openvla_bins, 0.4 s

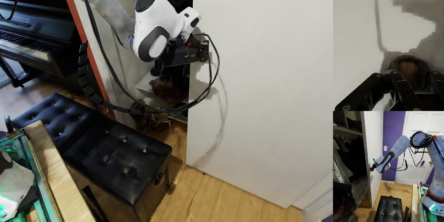R 144 -222 757, 59 20 78, -80 -2 60, 33. Camera 548, -5 -71 -70

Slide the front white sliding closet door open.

125 131 127 127 128 129 94
